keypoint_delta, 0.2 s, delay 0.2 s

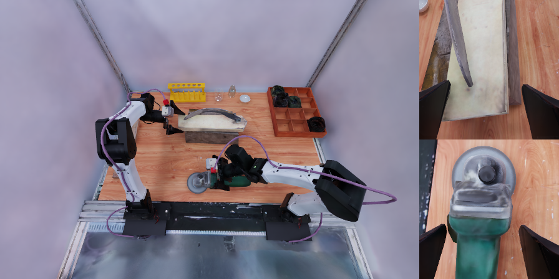R 8 779 256, -81 58 -2, -7 -5 100, 87. L -148 712 519, 95 30 5, -3 26 -96, 87. Camera 857, -1 86 51, 100 2 0

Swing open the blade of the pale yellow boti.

R525459490517523509528532501 L500507511501501499499495506
